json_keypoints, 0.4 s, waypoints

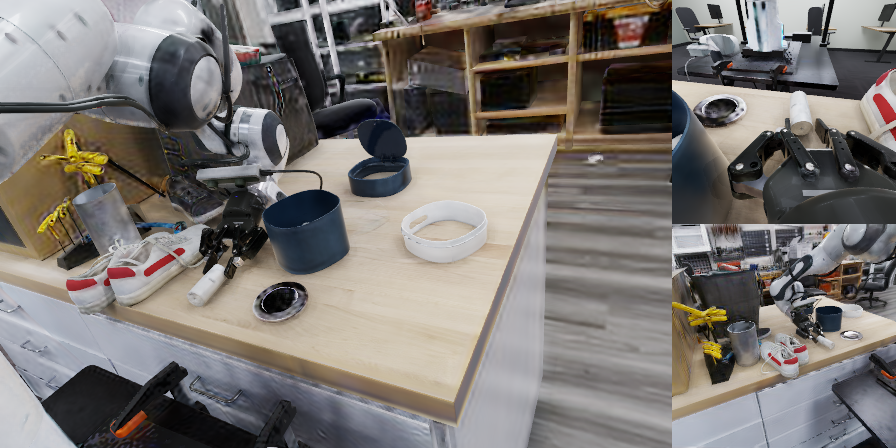R 420 185 18, -91 -17 -37, -18 98 0, 43. Camera -24 -415 431, 72 52 -47, 48 -85 -21
{"arm": {"points": [529.8, 205.5, 62.6, 426.0, 154.2, 18.0, 414.5, 216.2, 18.0]}}

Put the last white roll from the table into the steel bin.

{"arm": {"points": [530.3, 204.6, 65.5, 426.5, 153.4, 20.7, 415.1, 215.7, 20.7]}}
